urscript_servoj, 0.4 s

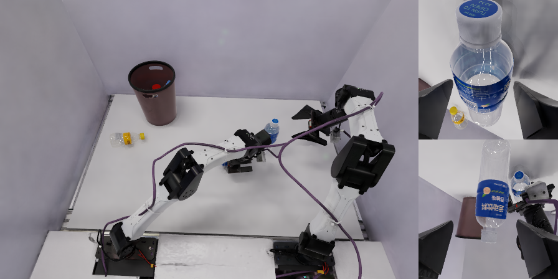R joints -17 121 115 -82 -31 81, 425 -309 185, 17 48 -86, -98 15 -11, 86. L joints -54 147 132 -66 -23 29, 360 -46 41, 40 12 -91, -90 -13 -41, 85. Camera -125 29 874, 57 0 -82, 3 -100 1
servoj([-0.2892, 2.1105, 2.0061, -1.4358, -0.5387, 1.4165]) # right
rq_move(1) # right
servoj([-0.9340, 2.5610, 2.2995, -1.1594, -0.3946, 0.5081]) # left
rq_move(2) # left

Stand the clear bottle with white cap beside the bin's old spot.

servoj([-0.9340, 2.5610, 2.2986, -1.1592, -0.3946, 0.5083]) # left
rq_move(125) # left
